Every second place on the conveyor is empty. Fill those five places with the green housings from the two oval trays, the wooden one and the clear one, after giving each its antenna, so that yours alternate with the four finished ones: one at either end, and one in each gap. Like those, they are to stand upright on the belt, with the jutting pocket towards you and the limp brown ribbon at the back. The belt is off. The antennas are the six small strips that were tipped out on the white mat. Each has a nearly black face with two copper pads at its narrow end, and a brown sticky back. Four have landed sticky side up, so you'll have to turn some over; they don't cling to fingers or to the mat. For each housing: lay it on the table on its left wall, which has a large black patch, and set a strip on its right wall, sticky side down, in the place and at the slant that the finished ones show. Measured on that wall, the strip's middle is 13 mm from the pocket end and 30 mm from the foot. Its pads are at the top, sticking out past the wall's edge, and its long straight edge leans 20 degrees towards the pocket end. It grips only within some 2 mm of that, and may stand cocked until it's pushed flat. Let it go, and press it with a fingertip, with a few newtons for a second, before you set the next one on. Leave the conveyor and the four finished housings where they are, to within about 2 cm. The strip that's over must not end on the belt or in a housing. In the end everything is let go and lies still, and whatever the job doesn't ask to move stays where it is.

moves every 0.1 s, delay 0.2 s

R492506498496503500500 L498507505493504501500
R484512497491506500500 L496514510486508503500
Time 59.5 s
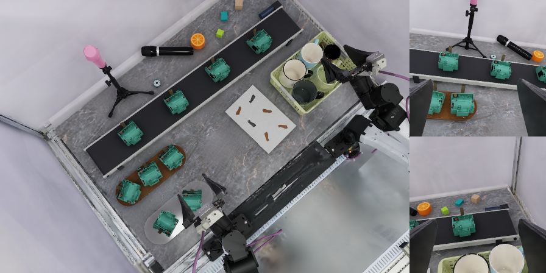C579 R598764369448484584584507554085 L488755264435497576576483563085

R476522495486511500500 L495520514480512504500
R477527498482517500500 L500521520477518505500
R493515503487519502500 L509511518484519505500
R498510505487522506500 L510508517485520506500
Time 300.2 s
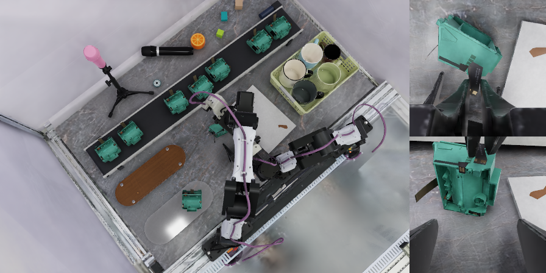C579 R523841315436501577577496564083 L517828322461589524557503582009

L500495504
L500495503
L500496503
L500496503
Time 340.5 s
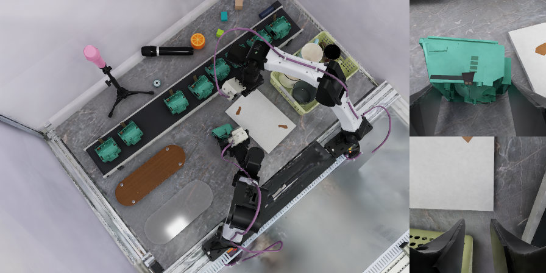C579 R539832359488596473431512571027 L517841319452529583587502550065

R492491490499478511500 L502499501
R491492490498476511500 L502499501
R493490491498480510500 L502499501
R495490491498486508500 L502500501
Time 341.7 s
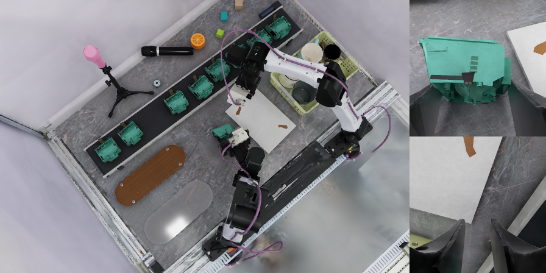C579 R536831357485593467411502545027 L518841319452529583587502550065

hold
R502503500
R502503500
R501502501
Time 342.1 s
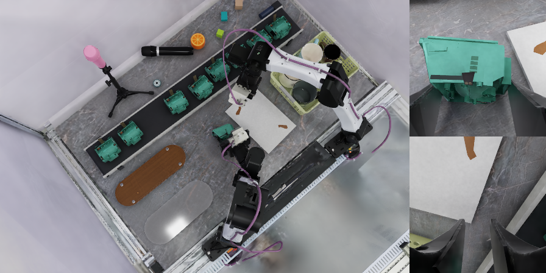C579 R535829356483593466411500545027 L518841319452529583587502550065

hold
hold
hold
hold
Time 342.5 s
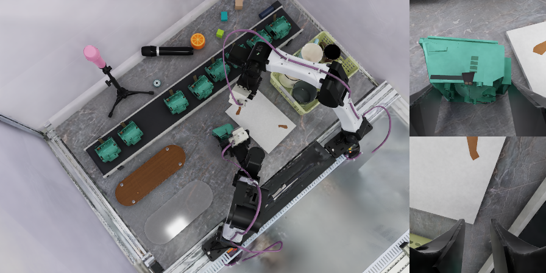C579 R536830356484593466411501545027 L518841319452529583587501549065

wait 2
L499500500500499500519
L499500500500499500519
L499500500500499500517
L499497500
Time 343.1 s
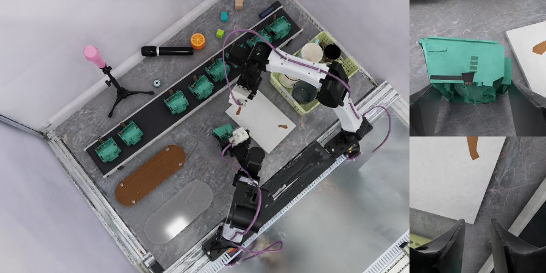C579 R536830356484593466411501545027 L518841319453529583587502549073

L499496500
L499496500
L499496500
L504492492
L509489483
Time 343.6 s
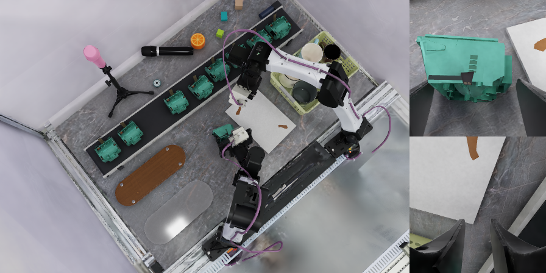C579 R536830356484593466411501545027 L518842319453530583587503549082

R497503491501498499500 L514484472502500499500
R494505481501495499500 L514482462502499497500
R489510468501492499500 L507486466501500492500
R487514458500490499500 L501492473500501487500
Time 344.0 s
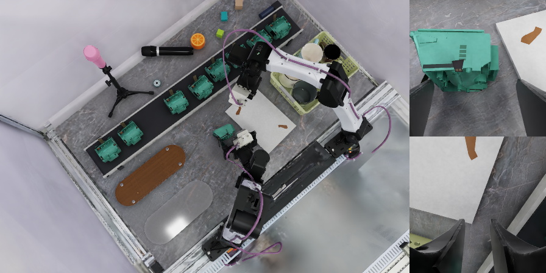C579 R535830356484593466410500544027 L523839315455529585589500547082

R490516461500492498500 L496500480499502487500
R495528467500493497500 L497505482497504485500
R498538474500494497500 L500506483497507483500
R500541480500494497500 L501504485498507484500
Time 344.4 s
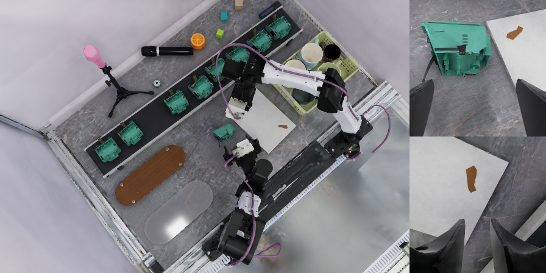C579 R530831344486593465406498534027 L526832309460529587589488545082

R500532487500496497500 L502501485499509481500
R500522493500498498500 L504500485499511479500
R502518497 L504499484498512476460
R505518498500499496500 L507497484499513474460
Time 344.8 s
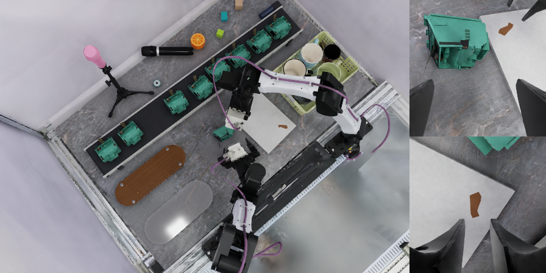C579 R529837339487593465405498530027 L525830307470533589587472540082

R507518497499499495500 L510498485499515473466
R508518497499499495500 L511502484498516473493
R508517497499499495500 L511502484497516473500
R507515498499499496500 L513499484498517473500
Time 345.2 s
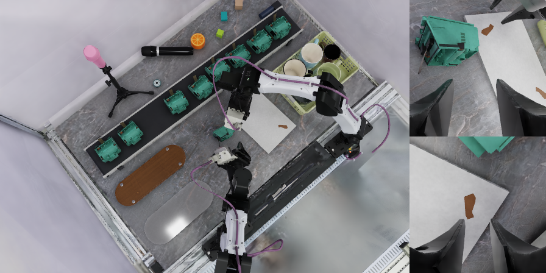C579 R528838339486593465405496529027 L524825304485534593581450532040

R503508499 L515495485500518472500
L515493485501518472500
R499498500 L516492485501518472500
R499498500 L516490485502518471500
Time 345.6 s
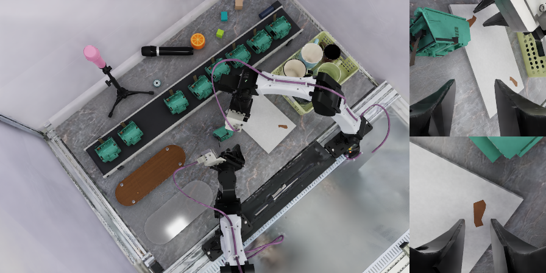C579 R530842338490593464404501529027 L522822302501534594568431524038

R499497500 L515487486503518471500
R499498500 L514486487504518471500
R499498500 L513483488505518472500
R499498500 L513479488507518473500
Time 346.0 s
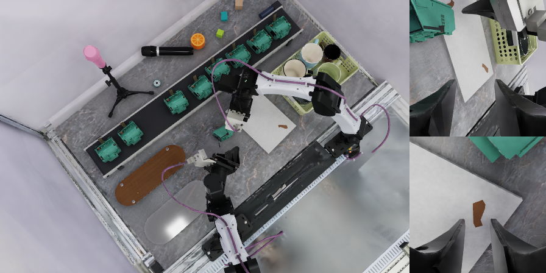C579 R530842338490593464404501529027 L522819300519531593549415518038

R500498500 L512481490507515481500
R499498500 L511481490508514483500
R500498500 L510483490507512485500
R500498500 L507485490507511484500
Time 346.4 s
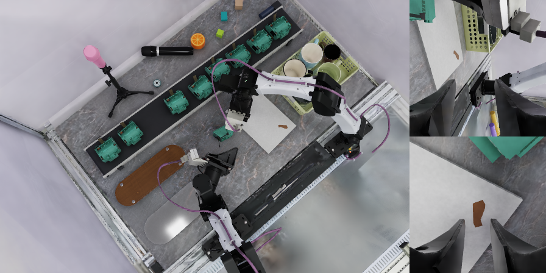C579 R530842338490593464404501529027 L523815299534521591527405512038

R500498500 L506489490505509488500
R500498500 L506487490506509488500
R500498500 L505485490506509488500
R500498500 L504486490506509486500
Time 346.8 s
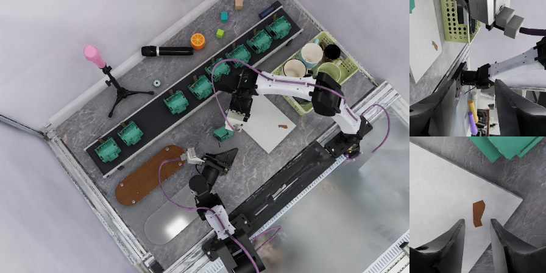C579 R530842338490593464404501529027 L523812298543513589513401508038

R500498500 L504490490505508489500
L505491490505506494500
L505491490506505499500
L505493491505503501500
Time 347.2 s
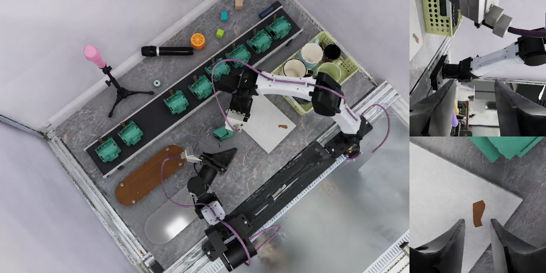C579 R530842338490593464404501529027 L523810298548505587499400506038

L504497492503502501500
L503501492
L502501494
L501500496
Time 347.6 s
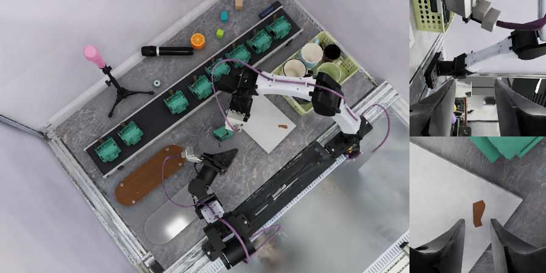C579 R530842338490593464404501529027 L524808297550501586498400502038

hold
hold
hold
hold
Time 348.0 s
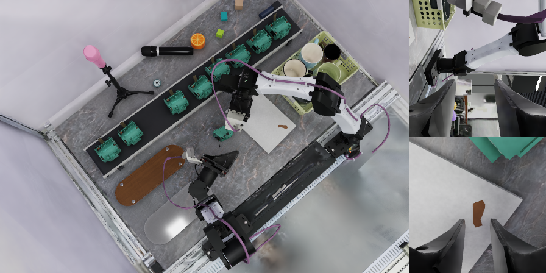C579 R530842338490593464404501529027 L524808296551501586499400502038

hold
R499503499
R498506498501499500500
R497509497
R497511497
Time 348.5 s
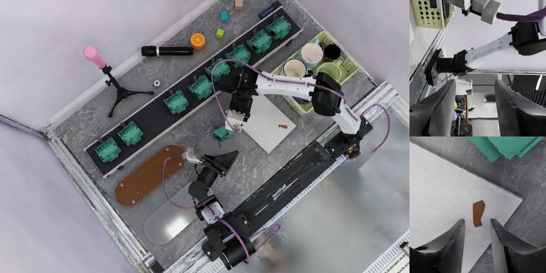C579 R530842338490593464404501529027 L525807296551500586499400501038

R498513498
R500516500
R500518501
R501516501
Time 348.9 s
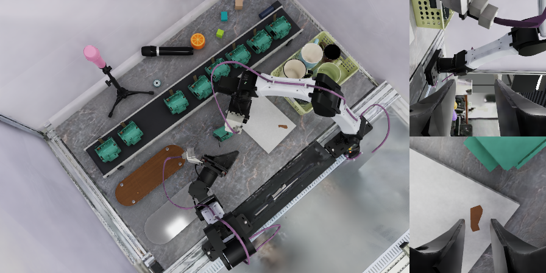C579 R529843337489593465404499527027 L525807296551500586499400501038

R500513501
R500512501
R501511501
R501511501
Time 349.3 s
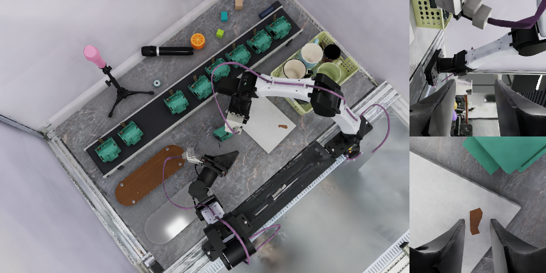C579 R529844337489593465404499527027 L525807296551500586499400501038

R502511501
R502510500
R502509500
R502508500
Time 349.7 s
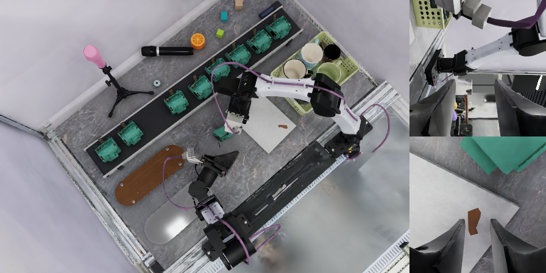C579 R529845337488593465404498527027 L525808296551500586499400501038

R501505500
hold
hold
hold
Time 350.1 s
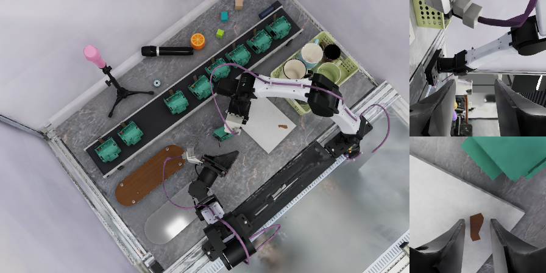C579 R529847337490593465404500527027 L525808296551501586499400501038

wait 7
R500500500
R500502500
R500504500
R500505500
R501506500499499499500
R503507500
R503508500499499498500
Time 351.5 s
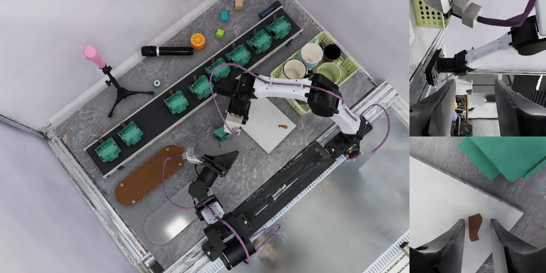C579 R529848337490593465404500527027 L525808296551501586499400501038

R503508500500500498500
R504508500500500497500
R504510500500500497500
R504510500500499497500
R504510500500499497500
R504509500500500497495
R504509500500500497495
R504510500500500497495
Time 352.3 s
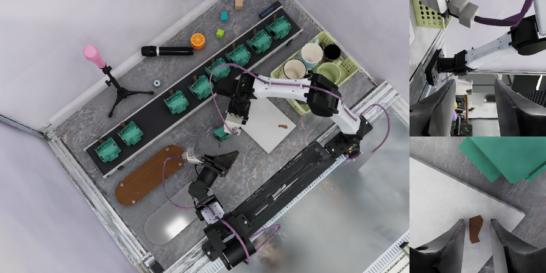C579 R529848337490593465404500527026 L525808296551501586499400501038

R504509500500499497495
R505509500500500497495
R505509500500500497495
R506509500499500496495
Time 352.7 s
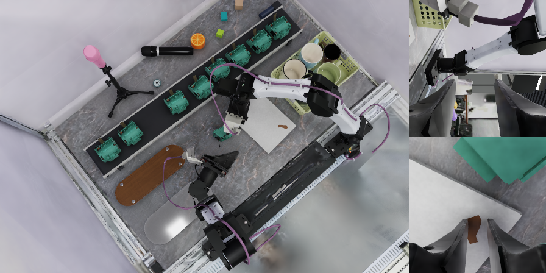C579 R528848338489593465404499527020 L525808296551501586499400501038

R506509500499500496495
R506509500499500496495
R507509499499500496500
R507509499499500496500
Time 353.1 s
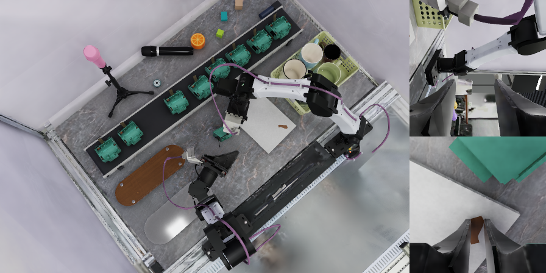C579 R528848338489593465404499527014 L525808296551501586499400501038

R507508499499500496500
R507507499499500497500
R506505499
R506503499499500498500
R505502499
R505500499499500499500
R504498499
R504496499
R504494499
R504490499
R504485499
R504481499
R503477499
R500478500
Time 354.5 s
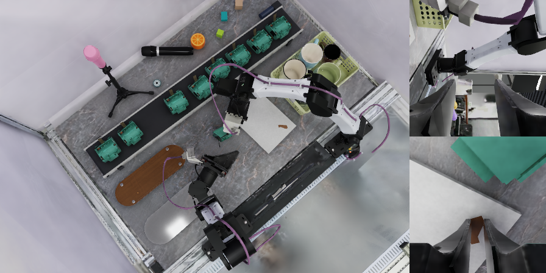C579 R528848337491593465404501527014 L525808296551501586499400501038

R496478501500500504500
R495480501500500504500
R494481501500500505500
R494481501501500505500
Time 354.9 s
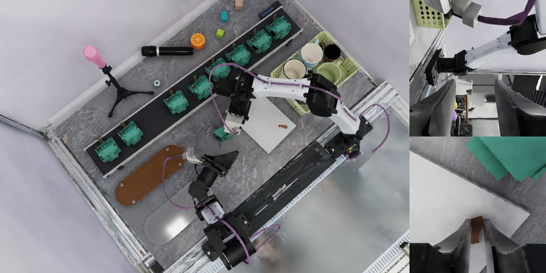C579 R530847337494593464404504527014 L525808296551501586499400501038

R494481501501500505500
R494481502501500505500
R494482501501500505500
R494483501501500505500
R496485501500500504500
R497488501
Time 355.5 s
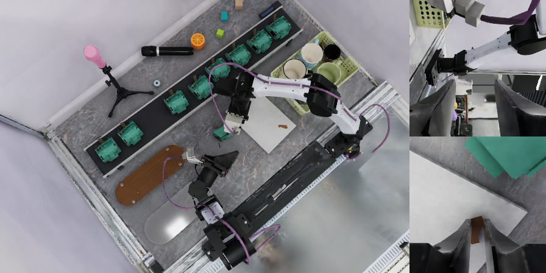C579 R530846337493593464404503527014 L525808296551501586499400501038

R498494500
hold
R501503499
R501503499
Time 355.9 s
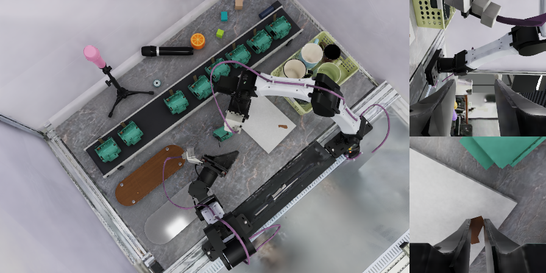C579 R528842338489593465404499527014 L525808296551501586499400501038

R501503499
R501503499
R501503499
R501503499
R501503499
R501503499
R501503499
R501503499
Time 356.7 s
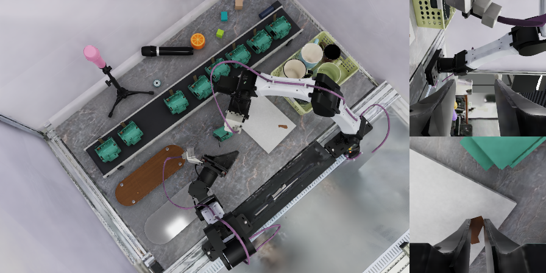C579 R528842337489593465404499527014 L525808296551501586499400501038

R501495499498502499500
R501488499496503498500
R502483499490509497500 L507501508
R501480499486513497500 L514501516
R504485498482517496500 L523502526
R507491496481517494500 L527501534
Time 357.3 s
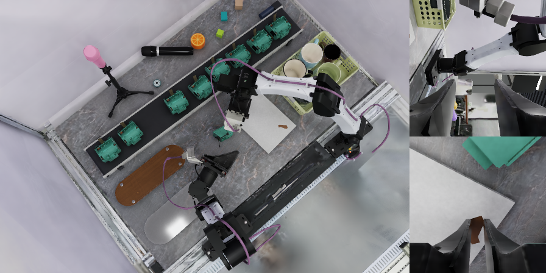C579 R528837337487591460405500530014 L526808296552501585499400502038

R506495493483515494500 L520498535502497501500
R504494492484514494500 L519494538503495502500
R503493492484514495500 L521493538504494502500
R503493492484513495500 L524493537504495501500
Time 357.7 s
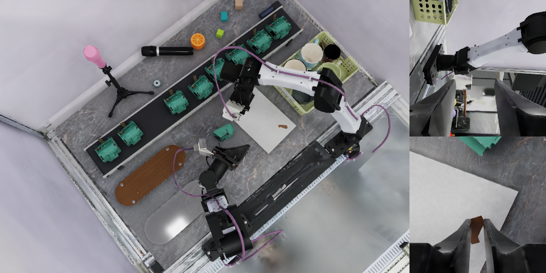C579 R530834338484585450410508543014 L535810302555503583498400505038

R504492493482515495500 L514496528503495501500
R506490494480517495500 L502496520503494500500
R508489494478519494500 L496493513504495501500
R510488491477520494500 L496492510504496501500
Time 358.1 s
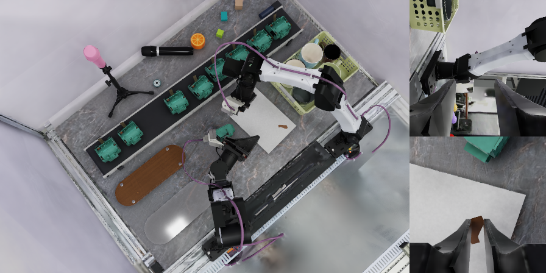C579 R531831337480578441416517551014 L543811310555504583499400505038

R510485490477520495500 L497492508504497500500
R507480490478520497500 L498492508504498500500
R503475491478520500500 L499493507503499500500
R502475492479520500500 L499494505
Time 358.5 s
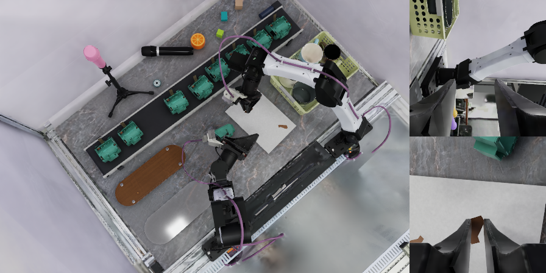C579 R536831336475567430429536560014 L542811311552503585499400504038

R502477492478520500500 L500497502
R502479493478520500500
R502479493478520500500
R501479494478519500500
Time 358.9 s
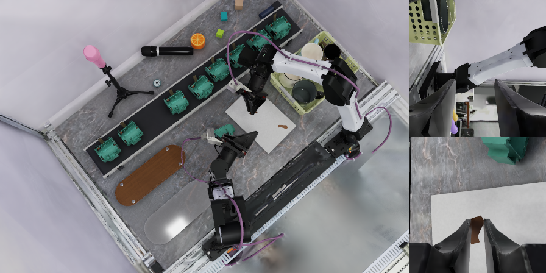C579 R539827334463554425443550565014 L541809313551501586500400502038

R500478495479519501500
R499477496479519501500
R500478496479519501500
R499477497479519501500
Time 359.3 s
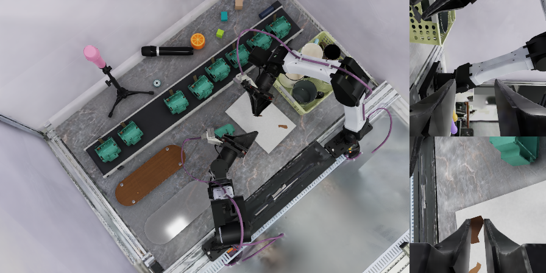C579 R542824332450541424458566563014 L541809313551501586500400502038

R499478498479519502500
R498478499479519502500
R497477500480519502500
R496475501481519503500
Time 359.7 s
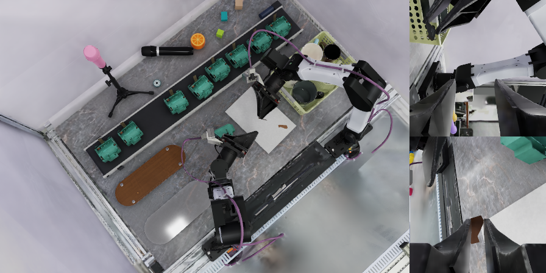C579 R546821329437530429475579555014 L541809313551501586499400502038

R495473501481519503500
R496472501481519504500
R496472500481520504500
R496472500482521503500
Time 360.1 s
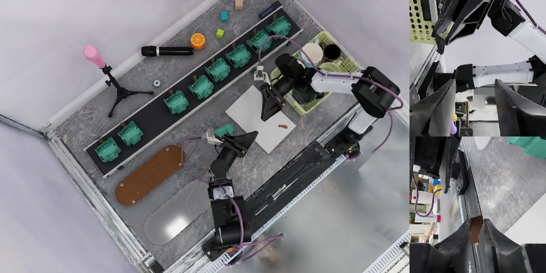C579 R549818327424518437489591539014 L541809313551501586499400502038

R493472501483523503500
R490471501484524503500
R487474499484524503500
R485477497483524503500
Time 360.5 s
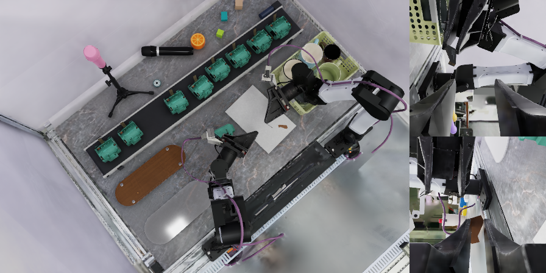C579 R550815325415511449499598521014 L541809313551501586499400502038

R482480498487521504500
R482482502491517505500
R482482504495514506500
R484485504497512506500
